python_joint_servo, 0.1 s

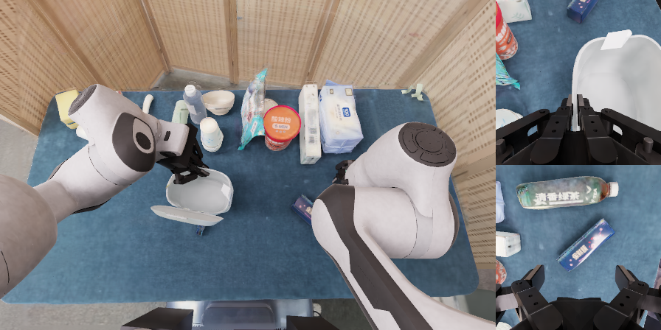R joints -1 -17 5 -151 2 134 39, 406 -230 209, 0 0 -100, -99 -13 0, 85. L joints 7 4 -12 -136 -40 131 77, 474 116 171, -6 -49 -87, -99 13 -1, 4. Camera 253 -11 839, 34 1 -94, 6 -100 1
right.servo_j([-0.024, -0.297, 0.081, -2.639, 0.027, 2.340, 0.683])
right.gripper.move(0.085)
left.servo_j([0.120, 0.065, -0.214, -2.381, -0.706, 2.294, 1.338])
left.gripper.move(0.004)

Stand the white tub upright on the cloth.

left.servo_j([0.071, 0.036, -0.261, -2.421, -0.773, 2.367, 1.236])
left.gripper.move(0.000)
